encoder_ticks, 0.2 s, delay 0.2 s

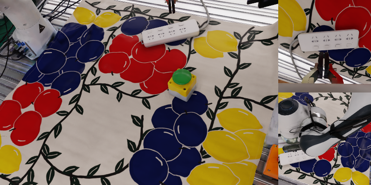R joints 15 17 7 -123 0 138 127, 519 215 132, -2 2 -100, -86 -50 1, 0. Camera 866 -444 775, -39 40 -83, 87 45 -19
2218,2237,2132,649,2043,3622,3494,0

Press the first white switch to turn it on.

2272,2324,2105,702,2022,3665,3678,0
